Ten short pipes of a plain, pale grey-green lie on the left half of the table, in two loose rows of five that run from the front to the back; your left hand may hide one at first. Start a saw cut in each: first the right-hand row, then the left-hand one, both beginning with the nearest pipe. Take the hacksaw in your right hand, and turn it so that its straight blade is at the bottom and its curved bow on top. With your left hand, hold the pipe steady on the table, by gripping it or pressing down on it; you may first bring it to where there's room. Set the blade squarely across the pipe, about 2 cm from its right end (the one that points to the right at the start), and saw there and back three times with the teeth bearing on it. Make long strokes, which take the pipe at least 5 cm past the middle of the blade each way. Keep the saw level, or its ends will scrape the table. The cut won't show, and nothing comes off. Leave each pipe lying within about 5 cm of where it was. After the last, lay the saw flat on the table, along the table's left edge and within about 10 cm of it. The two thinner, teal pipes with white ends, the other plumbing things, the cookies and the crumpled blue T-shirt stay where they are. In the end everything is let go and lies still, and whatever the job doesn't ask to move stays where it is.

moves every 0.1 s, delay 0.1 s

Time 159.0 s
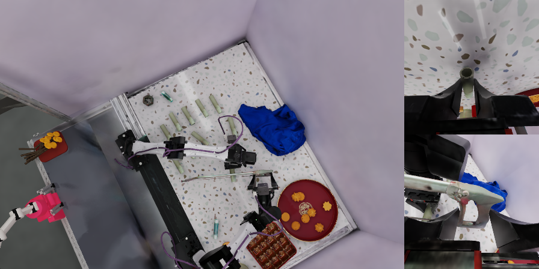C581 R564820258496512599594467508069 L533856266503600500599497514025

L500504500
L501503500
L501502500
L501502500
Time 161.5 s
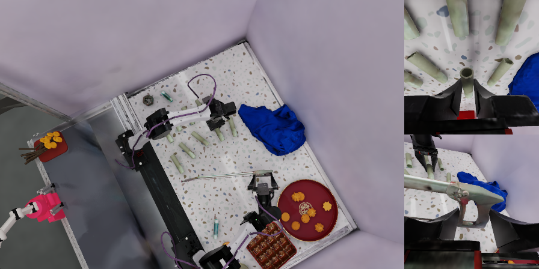C581 R564820258496512599594467508069 L512853316499600502588500548025

L501507500499502497490
L504506498499502496490
L503508496498502497490
L502507496498502498490
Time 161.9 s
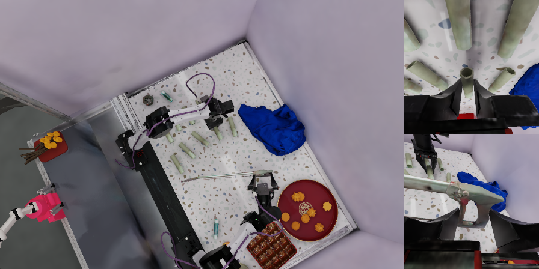C581 R564820258496512599594467508069 L511857317498600502587501549025

L502506496498502498490
L501507495498502499490
L499508495
L498507495497502500490
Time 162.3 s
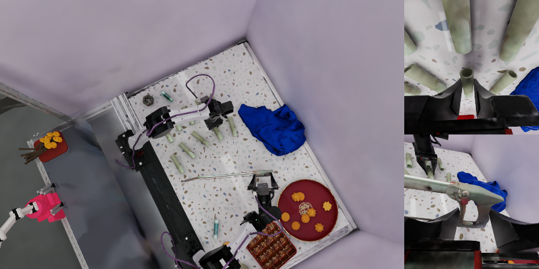C581 R564820258496512599594467508069 L511859317499600502587500549025

L497508494497502501490
L497508494497502501490
L498506495497501501490
L498505495497501501490
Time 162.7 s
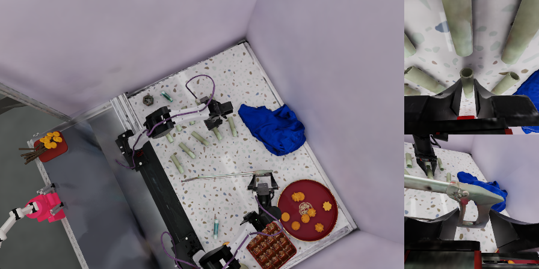C581 R564820258496512599594467508069 L510860317499600502587500549025

L499504495497501501490
L499504495497501501490
L499504495497501500490
L498504495
L498503496
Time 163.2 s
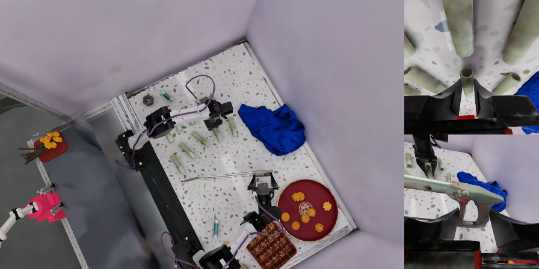C581 R564820258496512599594467508069 L510861316499600501587501548025

L499501498
hold
hold
hold
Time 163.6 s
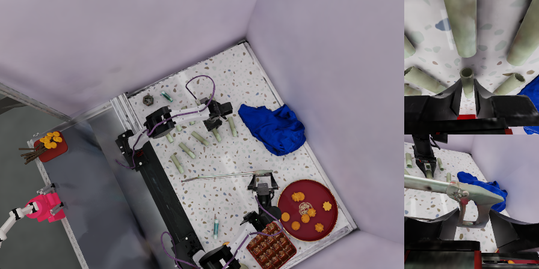C581 R564820258496512599594467508069 L510861316499600499588502548025

hold
L500500501501500500534
L500500501501500500534
L500500501501500501531
hold
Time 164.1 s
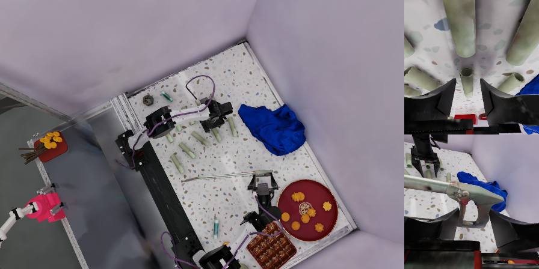C581 R564820258496512599594467508069 L510861316499600499588501548057

hold
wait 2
L495492498499500502500
L491484497499500504500
L496472498499502503500
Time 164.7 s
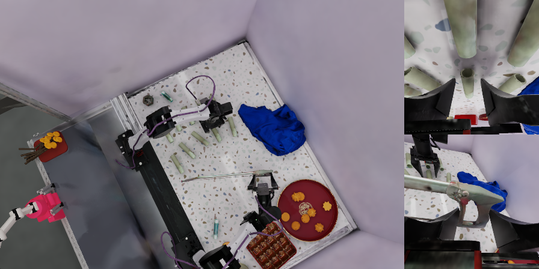C581 R564820258496512599594467508069 L509862315497600499588503548058

L504461501500503501500
L520464506501508496500
L528475509502513493500
L531491509502515494500
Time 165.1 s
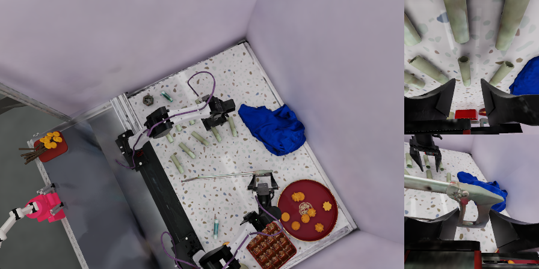C581 R564820258496512599594467508069 L513852317500600500589500545058

L531499508502515496500
L534500509502514495500
L535497510502514493500
L531501509502511493500
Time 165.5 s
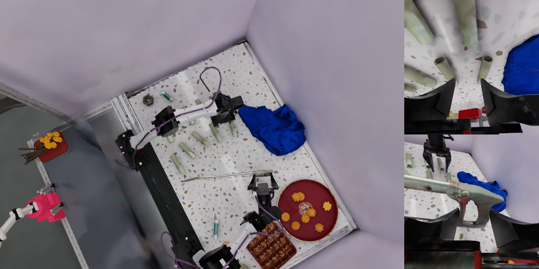C581 R564820258496512599594467508069 L524852321506600502594494533058

L526505507502508494500
L518506504501505496500
L513508502501503497500
L510507501500501497500
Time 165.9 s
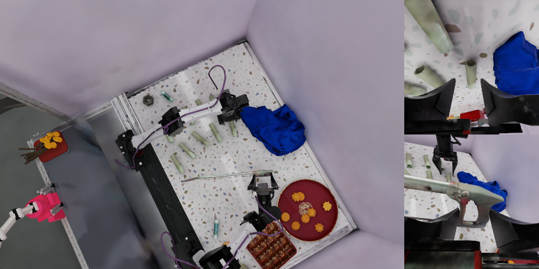C581 R564820258496512599594467508069 L531856324510599503596489526058

L509505501500501496500
L508506500500501496500
L507509500500501497500
L505510499
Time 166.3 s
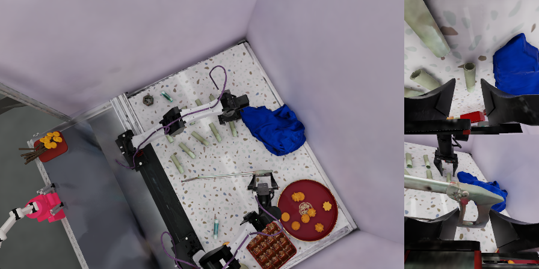C581 R564820258496512599594467508069 L532858324510599503596489526058

L506506500
L504507499
L503507498500501499500
L503505498
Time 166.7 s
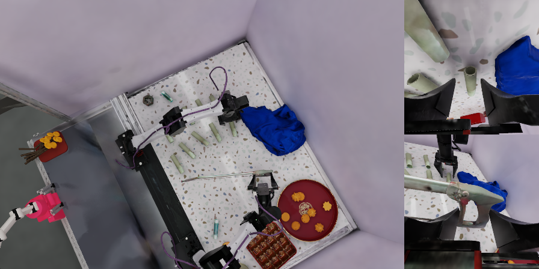C581 R564820258496512599594467508069 L532861324510599503596490526058

L505500499
L505499500
L505499499
L505499499
L505499499
L505500499
L504500499
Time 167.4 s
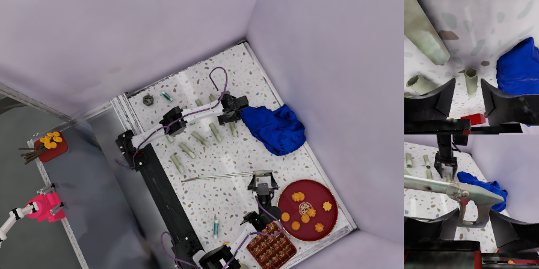C581 R564820258496512599594467508069 L532861324510599503596490526058

L502500499
hold
hold
hold
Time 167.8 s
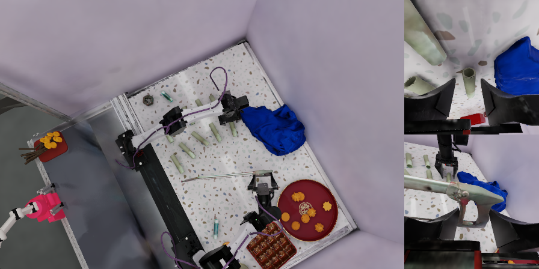C581 R564820258496512599594467508069 L533861324511599504596488525058

hold
hold
hold
hold
hold
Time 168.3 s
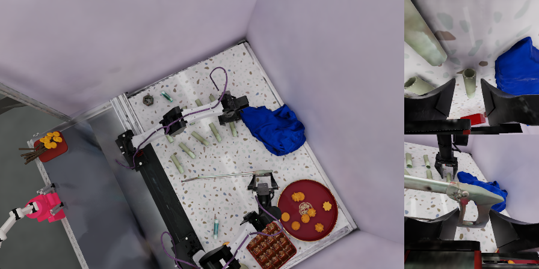C581 R564820258496512599594467508069 L533862324511599503596488525058

hold
L501499500500498499460
L502499500500497498460
L504498500500497498460
L506495501501498497475
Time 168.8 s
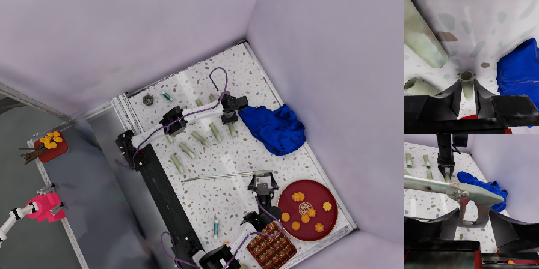C581 R564820258496512599594467508069 L532863324511599503596489525026

L506495501501498498476
L505495501500498498476
L499487500500497500490
L493479498499497502490
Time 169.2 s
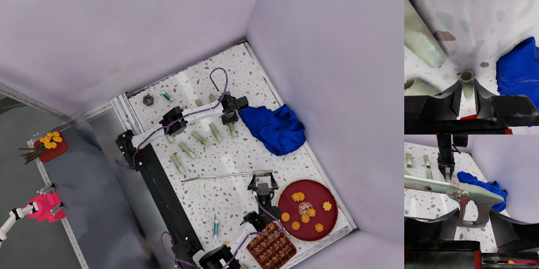C581 R564820258496512599594467508069 L533863324511599503596488525026

L494466497500497501490
L496453496500497499490
L503448488502497495490
L506449478502498492490
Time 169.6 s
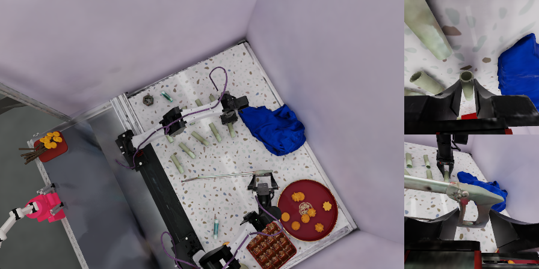C581 R564820258496512599594467508069 L531859323509600502596491525026

L505457467502499492490
L504462460502499492490
L505468459502499492490
L505474460502499493490
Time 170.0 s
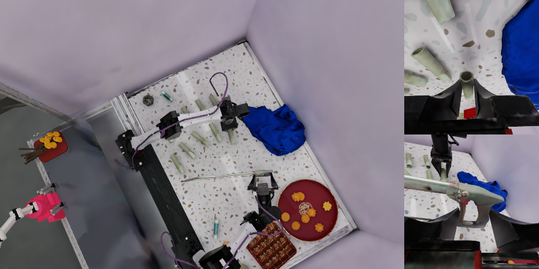C581 R564820258496512599594467508069 L531852311511599502597489522026

L504477462502498494490
L503478464502498494490
L503476464502498493490
L503475465502498493490
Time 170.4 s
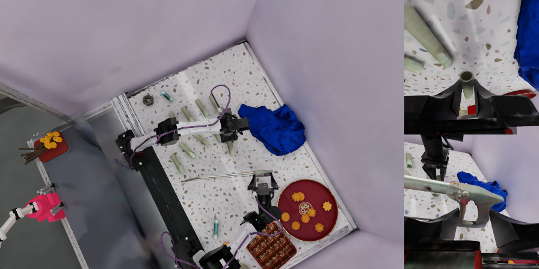C581 R564820258496512599594467508069 L530851296511599501598489518025

L505474465503498492490
L506475465503498492490
L503481464503498494490
L500486464502498496490
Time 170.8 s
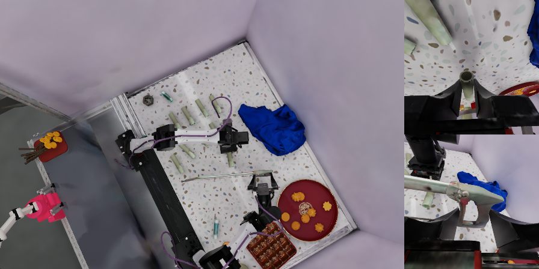C581 R564820258496512599594467508069 L529849283513599500598487514025

L501496470501497501490
L502505475501496505490
R500501501503498498490 L508512484501496506490
R499501502507496496490 L511523490501496507490
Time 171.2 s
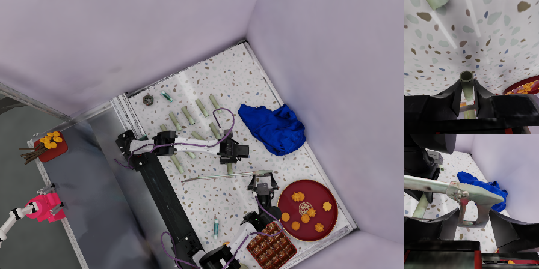C581 R564820258495512599594467508069 L530849271513599500599488512025

R499509502508495496490 L506529495501496508490
R499520502508495498490 L503526497501496507490
R500529499506497501490 L503518498500496505490
R502529498505498502490 L504510497500497503490
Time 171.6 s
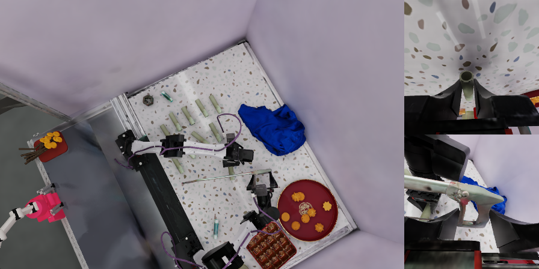C581 R563821260490505599592463511069 L532859268505600500599495512025

R503519497504500502490 L503505498500497502490
R505512497504501501490 L502503498500497502490
R504510496503502501490 L501502499500497502490
R505513496 L502502499500497501490
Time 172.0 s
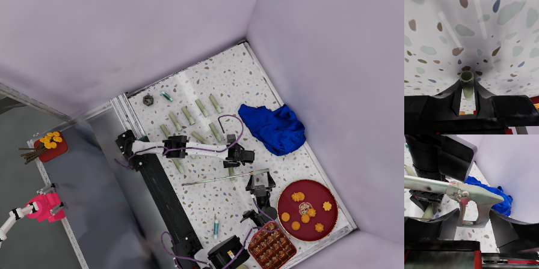C581 R562827260487502599592464513069 L532862268503600500599497512025

R505517496500502503490 L502501499500497501490
R506519496499503504490 L502500500500497501490
R506520496499503504490 L502500500
R507520495499504505490 L501500500
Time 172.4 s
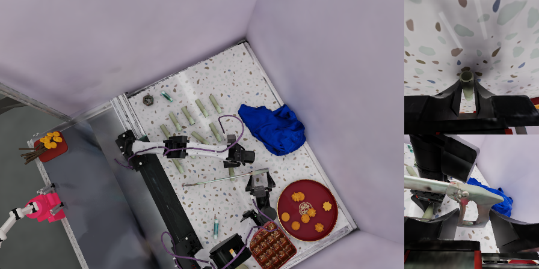C581 R562828260485500599592463514069 L532863268502600500599498512025

R506519495498504505490
R506517495498504505490
R506514496498504504490
R506513496498504504490
